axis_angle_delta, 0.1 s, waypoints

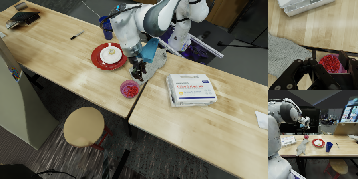R 575 161 144, -13 32 -94, 86 50 6, 53. Camera 875 428 724, -32 -36 -88, -75 66 1

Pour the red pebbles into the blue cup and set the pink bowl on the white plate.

position: 5.1 -0.5 -0.9; rotation: 0.32 0.49 -0.81 13.0; gripper: 4.8
